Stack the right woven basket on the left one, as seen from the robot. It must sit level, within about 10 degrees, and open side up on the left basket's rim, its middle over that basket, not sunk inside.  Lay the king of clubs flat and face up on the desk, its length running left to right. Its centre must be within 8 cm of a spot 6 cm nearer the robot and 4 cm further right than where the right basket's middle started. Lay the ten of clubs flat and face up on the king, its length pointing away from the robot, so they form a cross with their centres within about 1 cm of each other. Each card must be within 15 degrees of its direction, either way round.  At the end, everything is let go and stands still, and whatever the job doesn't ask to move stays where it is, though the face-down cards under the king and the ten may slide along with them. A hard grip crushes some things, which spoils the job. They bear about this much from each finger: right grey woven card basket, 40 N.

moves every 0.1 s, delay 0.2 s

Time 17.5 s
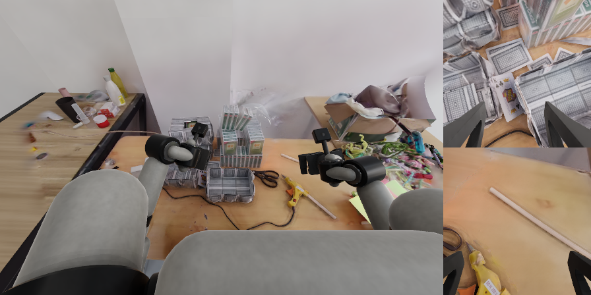C546 R582622351512567573598479503089e590602241 L479621351521580556593500464050e442603257

hold
hold
L505502496499508502500
L511506491498515504500
L512508488497518506500
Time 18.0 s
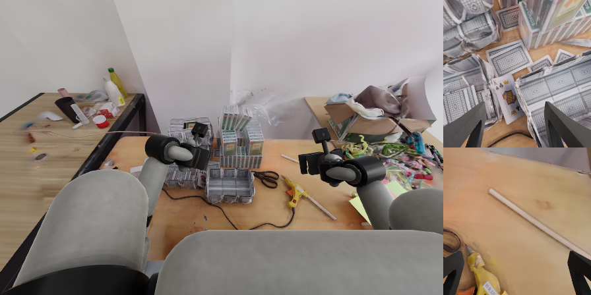C546 R584622352512567573598479503089e592602242 L482621351522580555593500462050e442602259

L510507489497517507500
L509507490497517507500
L509506491497518506500
L508506491497518506500
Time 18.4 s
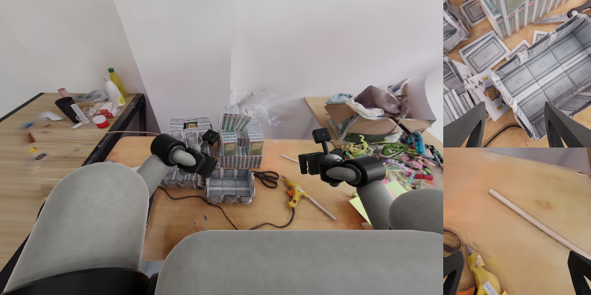C546 R584622352512567573598479503089e592602242 L488625346530584545581503441050e431592262

L508505492498517507500
L508505492498517507500
L509504492498517506500e490459523
L509504493498517506500e494460523
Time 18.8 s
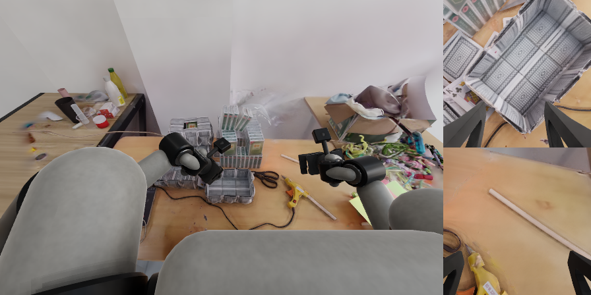C546 R584622352512567573598479503089e592602242 L494629340534589532563504422050e423579269

L508503495499517506500
L509502496499517506500
L512503493498518505500
L514503494498518505500
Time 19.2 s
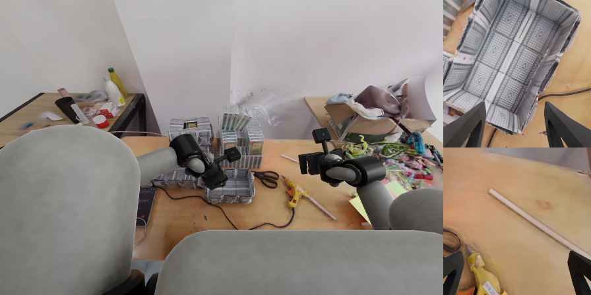C546 R584622352512567573598479503089e592602242 L498633335533593519541504409050e422566277

L514502495498518505500
L512502495498518505500
L512502496498518504500
L509505498500512503500
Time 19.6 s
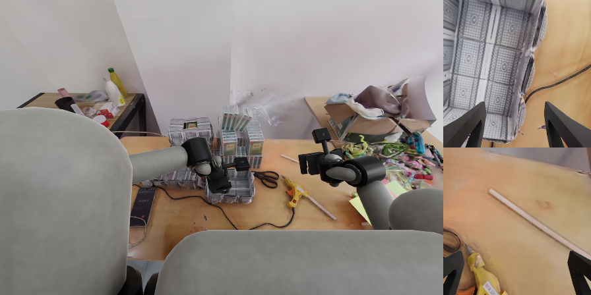C546 R584622352512567573598479503089e592602242 L503637331529595506517501401050e425560284

L506506500501505502500
L505507498500503501500
L504506498
L505506498499502500500
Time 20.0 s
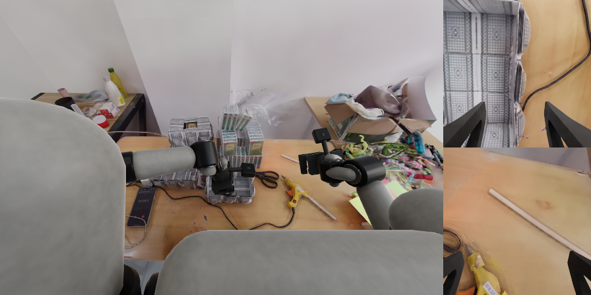C546 R584622352512567573598479503089e592602242 L505639329526597501503501400050e428557287

L505506498
L504506497500502500500
L504505496500503500500
L503503497
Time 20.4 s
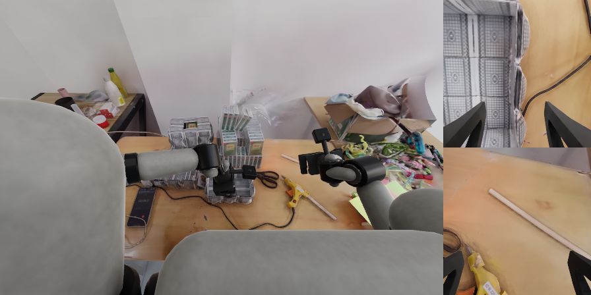C546 R584622352512567573598479503089e592602242 L506642329525597501501501400050e429558288

L502501499
hold
hold
L502499499
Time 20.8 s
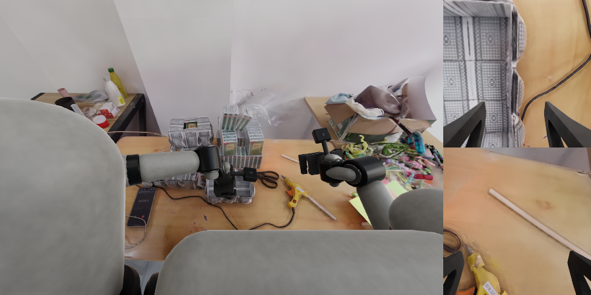C546 R584622352512567573598479503089e592602242 L507643329525597500499501400050e430559289

L502499499
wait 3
L500509498500500506500
L500519497500500511500
L502514497499500508500
L503509501
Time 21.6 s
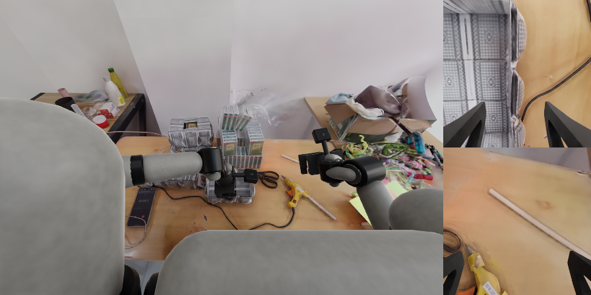C546 R584622352512567573598479503089e592602242 L507646328520598500498500400050e431560290

L499511503
L497513503
L501507500
L502504502
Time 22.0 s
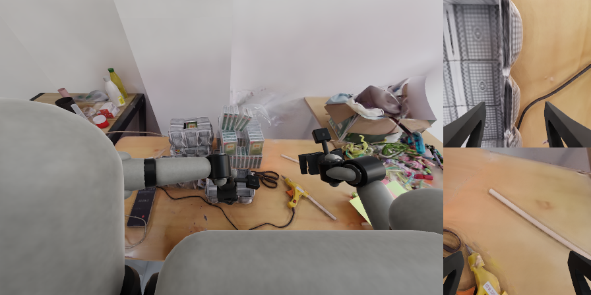C546 R584622352512567573598479503089e592602242 L507651327515599499498499400050e435563292

L501505503
L500507502
L500507502
L500506502
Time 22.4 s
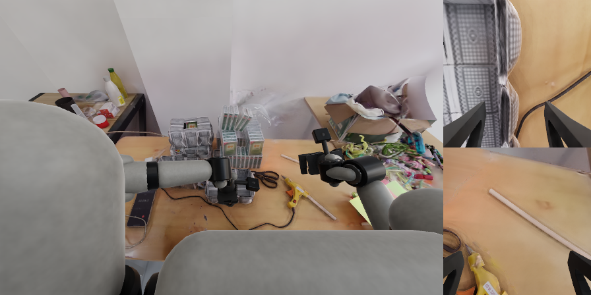C546 R584622352512567573598479503089e592602242 L507654327515599498498499400050e436565291

L500506502
L500503502501500500495
L500501502501500500495
L500499502501500500492
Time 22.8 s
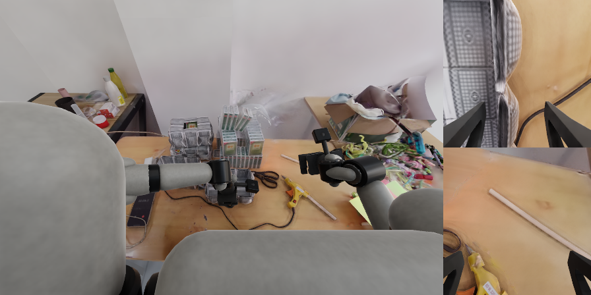C546 R584622352512567573598479503089e592602242 L507657327515599498498499400049e437566291

L500499502501500500492
L500499502501500500492
L500499502501500500492
L500499501501500500492
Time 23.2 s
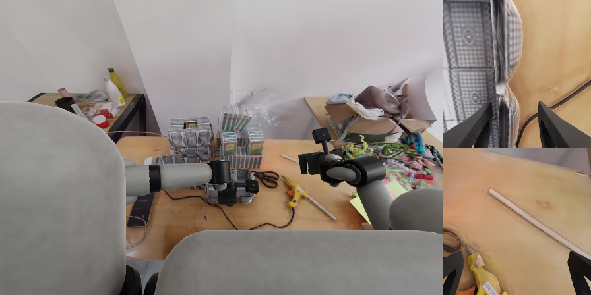C546 R584622352512567573598479503089e592602242 L507657327515599499498499400037e437566291

L500499501500500500492
L500499500500500500492
L499499500500500500492
L500499500500500500492
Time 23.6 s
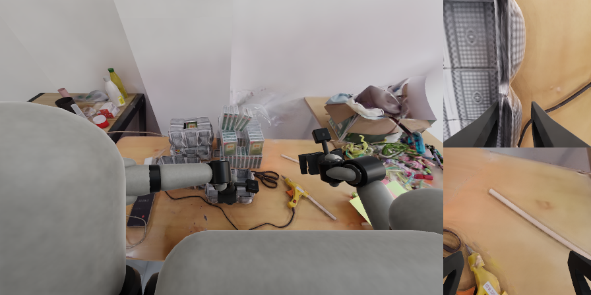C546 R584622352512567573598479503089e592602242 L507657327515599499498500400025e437567291

L500499500500500500492
L500499500500500500493
L500499500500500500495
hold
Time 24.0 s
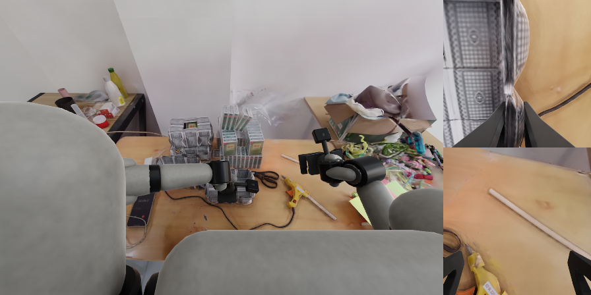C546 R584622352512567573598479503089e592602242 L507657328515599499498500400014e437567291

hold
L500499500500500500506
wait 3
L500483500
L500468500
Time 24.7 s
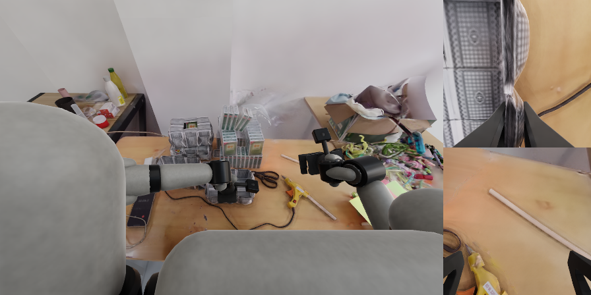C546 R584622352512567573598479503089e592602242 L507657328515599499498500400014e437566291

L500458501
L498458502
L497459501
L499458502
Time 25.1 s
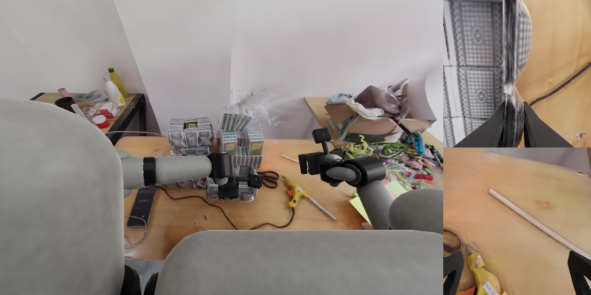C546 R584622352512567573598479503089e592602242 L508647327515599500497500400013e435561292

L499473504
L499488503
L498497500
L499498499
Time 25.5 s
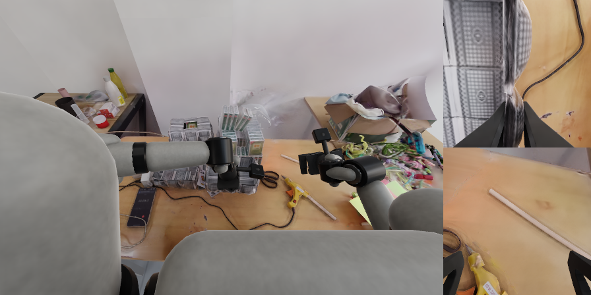C546 R584622352512567573598479503089e592602242 L508635328515599501497501400013e433554293

L500498499
L500498499
L500498500
L500498500
L500498500
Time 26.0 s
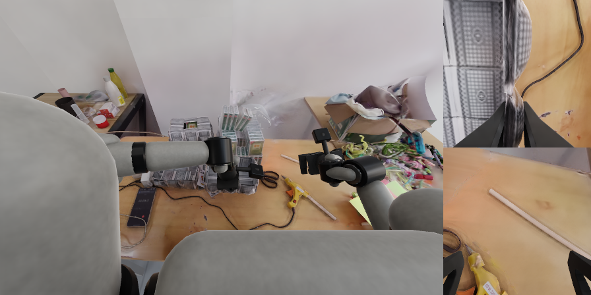C546 R584622352512567573598479503089e592602242 L507635327515599500497500400013e432554293

L500498500
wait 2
L486499503500502500500
L471499507500504500500
L460500510500505501500
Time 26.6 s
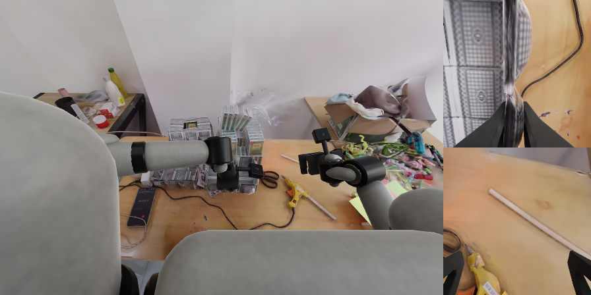C546 R584622352512567573598479503089e592602242 L507635327516599499497500400013e432553292

L469500508501504502500
L469502507501504502500
L466502508501505501500
L457501510501505502500
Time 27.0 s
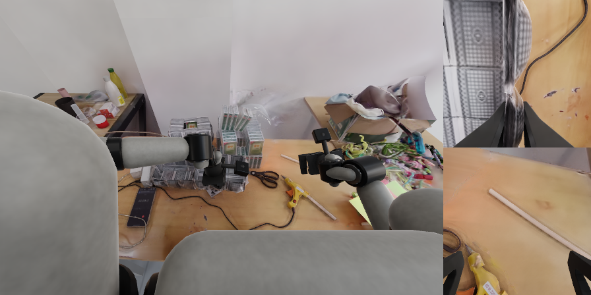C546 R584622352512567573598479503089e592602242 L496634330517599498491499400013e425546287

L466502508500503502500
L469501507500504501500
L467501508501505501500
L457501510501505502500
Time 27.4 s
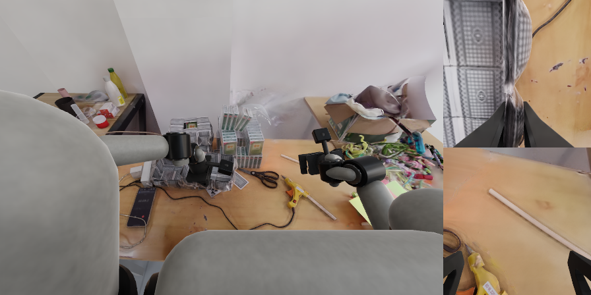C546 R584622352512567573598479503089e592602242 L485634332517599496485499401013e421540282

L467500510501503502500
L469498510501503501500
L467499509501506501500
L457500511501505502500
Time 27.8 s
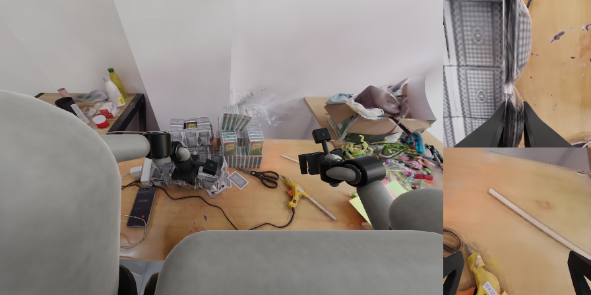C546 R584622352512567573598479503089e592602242 L473635334517599495479499402013e418536278

L467501507501503502500
L471500507501504501500
L467501506500506500500
L458501509500505501500
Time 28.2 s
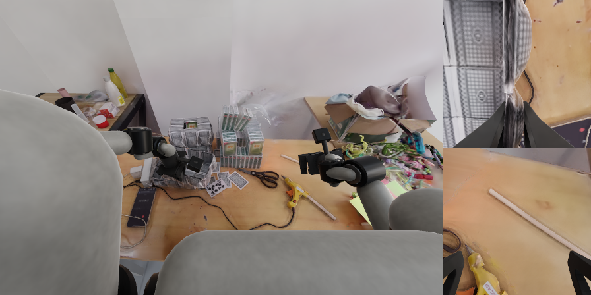C546 R584622352512567573598479503089e592602242 L461634338516599496472500404013e416534275

L466502506500502502500
L471503504500503502500
L470503504500506501500
L466502507500505501500
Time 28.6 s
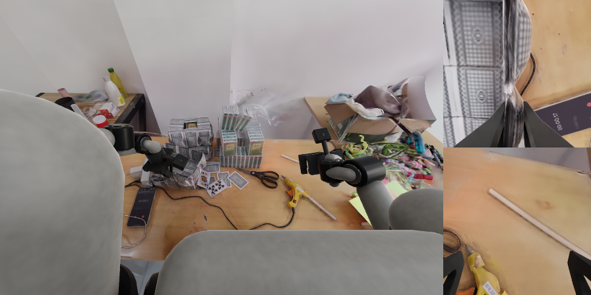C546 R584622352512567573598479503089e592602242 L449634341516599495467500406013e415533273

L470501505500503501500
L483502501
L488507499499502501500
L490511500
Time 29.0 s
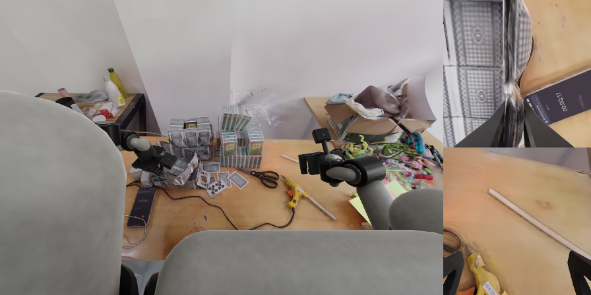C546 R584622352512567573598479503089e592602242 L440634344516599495461501408013e415534273

L489512501
L495511500
L496508501500502500500
L496507501
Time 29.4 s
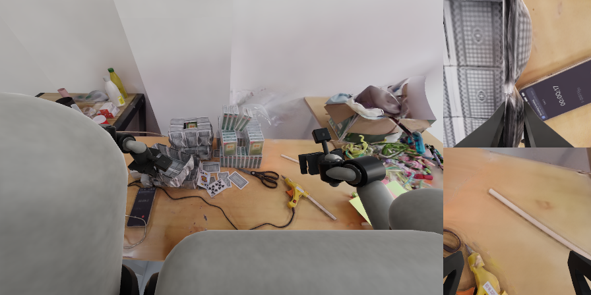C546 R584622352512567573598479503089e592602242 L436637343515599493461500408013e415536274

L497507501
L499508501
L499508501
L499505501
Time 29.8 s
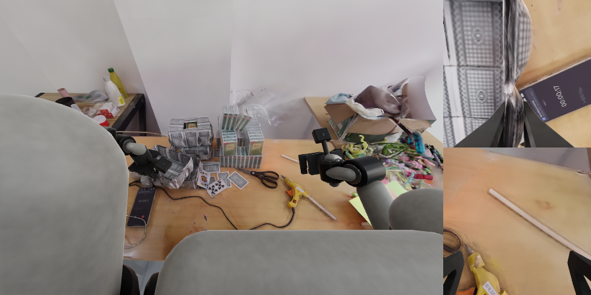C546 R584622352512567573598479503089e592602242 L435640343515599493460499408013e415538275

L499503500
L499502500
L499502500
L499502500
L499502500
hold
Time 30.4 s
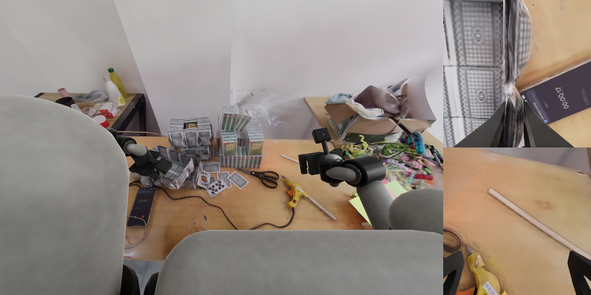C546 R584622352512567573598479503089e592602242 L435641344515599493459499409013e415539275

hold
hold
L500501499500500500527
L500500499500500500527
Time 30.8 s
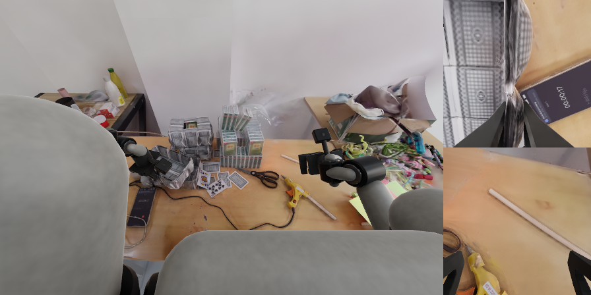C546 R584622352512567573598479503089e592602242 L435641344514599493459500409013e416539275

L500499499500500500518
hold
L499498501
L499498501
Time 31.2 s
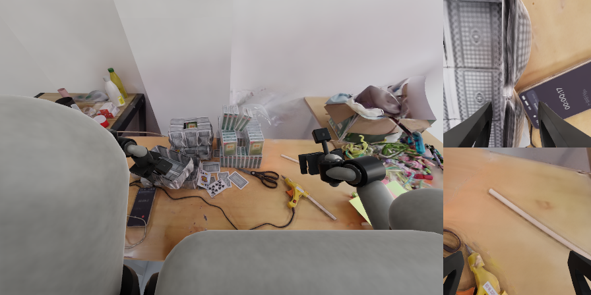C546 R584622352512567573598479503089e592602242 L435642344515599493459500409039e415539275

hold
L502478500
L505457501
L518461506501497502500
L528479509501493503500
L536493503499494502500
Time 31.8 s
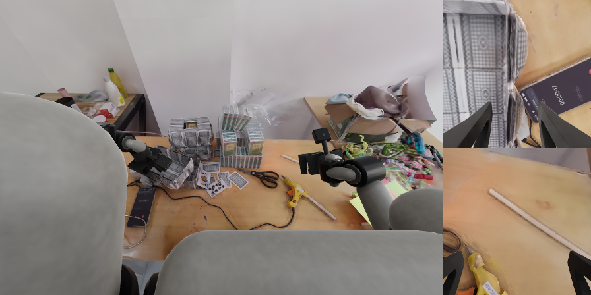C546 R584622352512567573598479503089e592602242 L436633344514599494460500409039e415535274

L541499501499495501500
L540498506500494502500
L540496508501495502500
L542498505500495501500
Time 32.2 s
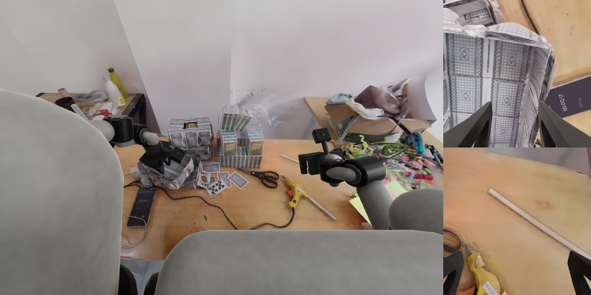C546 R584622352512567573598479503089e592602242 L447630347509600497469500405039e416533276

L541499504499495502500
L540499504499495502500
L542498504500495501500
L542499504500495501500
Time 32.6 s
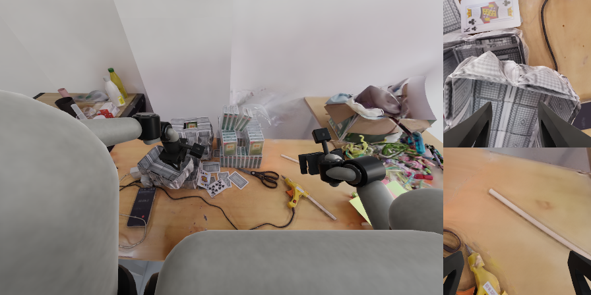C546 R584622352512567573598479503089e592602242 L461630351505600499478500402039e420537282

L541499504500495502500
L539508503499496502500
L535517504500496502500
L527520503499495502500
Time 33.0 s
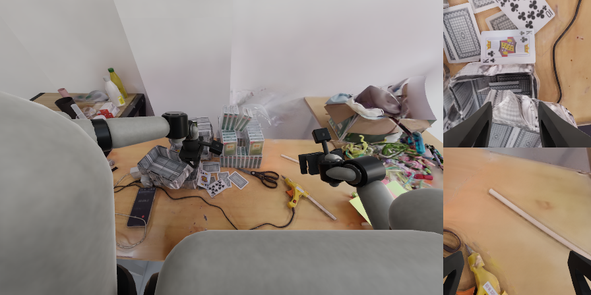C546 R584622352512567573598479503089e592602242 L476630353503600500487500401039e426542289

L515530498498497501500
L506534498
L500535497
L500523497
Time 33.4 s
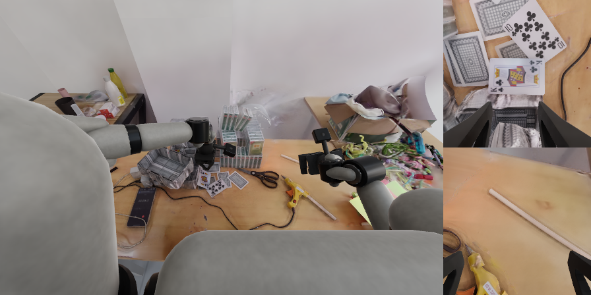C546 R584622352512567573598479503089e592602242 L485638355501600500491500400039e433549295

L503517498
L502516500
L500517500
L500515498
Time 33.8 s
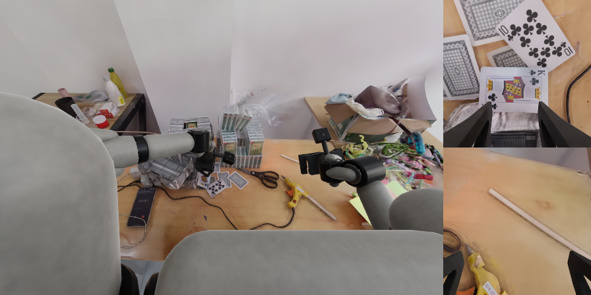C546 R584622352512567573598479503089e592602242 L484648354500600500492500400039e435555295

L502510500
L502507501
L501507501
L501507501
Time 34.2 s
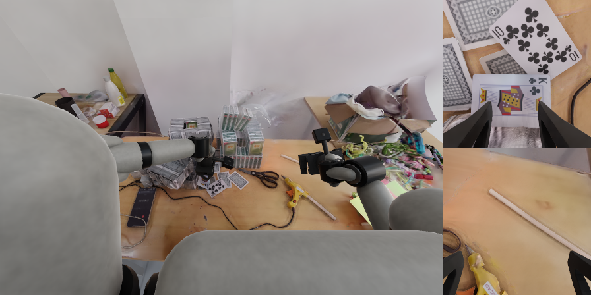C546 R584622352512567573598479503089e592602242 L483654354500600499491499400039e437558295

L501507501
L502506501
L501503501
hold
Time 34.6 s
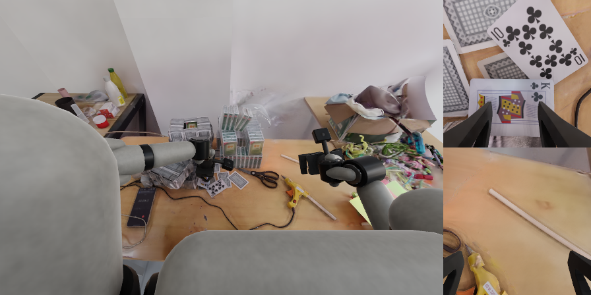C546 R584622352512567573598479503089e592602242 L483656354500600499491499400039e437560295

L501499501
hold
L501499501
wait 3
L493503503501499500500
L486507505501498500500
L489509502
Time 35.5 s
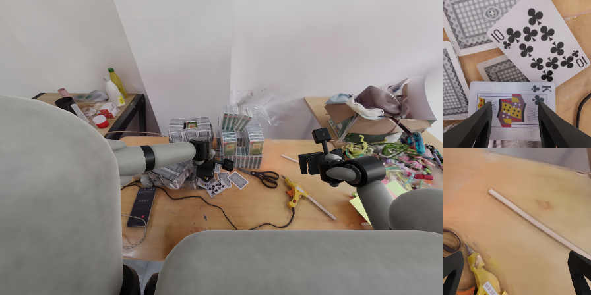C546 R584622352512567573598479503089e592602242 L483657354500600499491499400039e438561295

L496509498
L502508496
L504507496
L504508496
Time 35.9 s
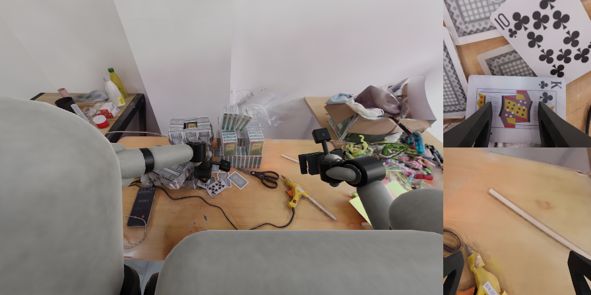C546 R584622352512567573598479503089e592602242 L480660355500600500493500400039e438562295

L503508497
L503507496
L504507496
L506504495499497500500
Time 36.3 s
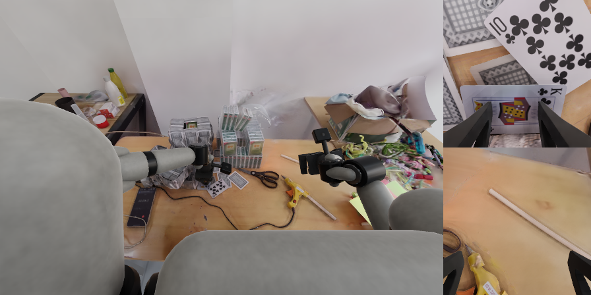C546 R584622352512567573598479503089e592602242 L482663354500600500493500400039e439564295

L507503492499494500500
L513503486499490500500
L517503481499487499500
L524503478498486498500
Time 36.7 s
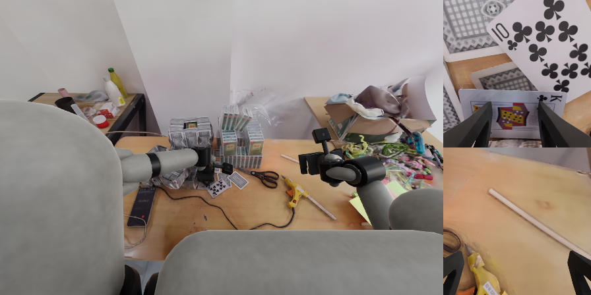C546 R584622352512567573598479503089e592602242 L483664354499600502499502400039e440566295

L525503477497486498500
L523504477497487498500
L522504478498489498500
L515496483497494498500
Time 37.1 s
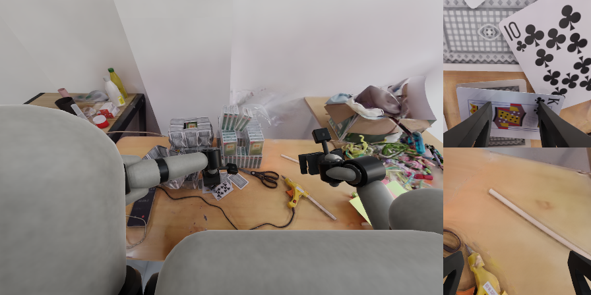C546 R584622352512567573598479503089e592602242 L489664349498600502522503402039e443571294

L510489487497499498500
L503486492498508499506
L499487495498515500506
L496489499499519501509
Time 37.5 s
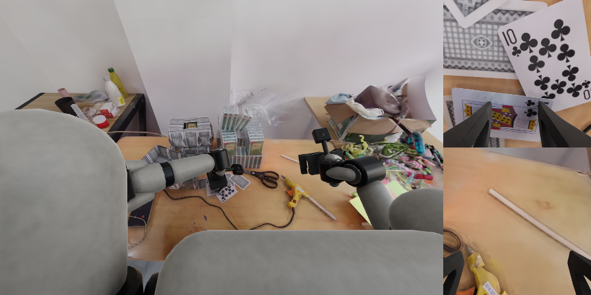C546 R584622352512567573598479503089e592602242 L494663345501600501525501403040e443573293

L496489501500519501507
L496491500500519501510
L495492499500519501507
L496493499500519501509
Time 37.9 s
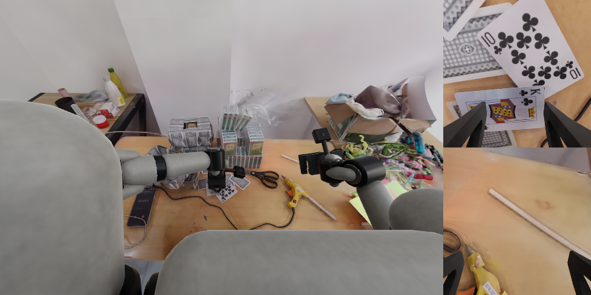C546 R584622352512567573598479503089e592602242 L494659345501600500500500400050e440565295

L495494499500519501507
L495496499499519501510
L494497498499518502507
L492498499500518502509
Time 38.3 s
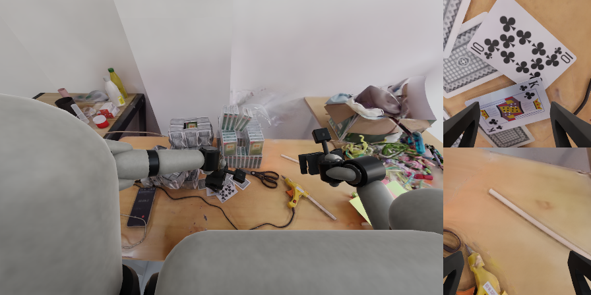C546 R584622352512567573598479503089e592602242 L495657345502600500472501404061e438559295

L493498499500518502506
L492499499499518502500
L493500499499518502500
L493501499500519502500
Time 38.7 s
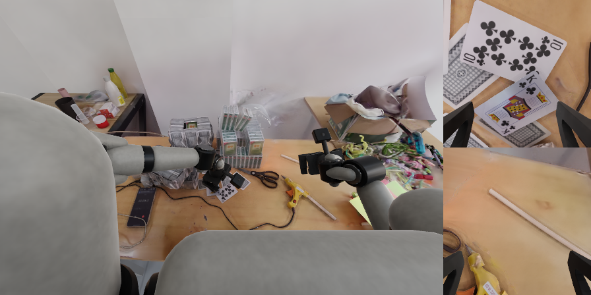C546 R584622352512567573598479503089e592602242 L495657345502600500448502415070e438556296

L493501498500519502500
L494501498499518501500
L495501499500518501500
L495502500500518501500
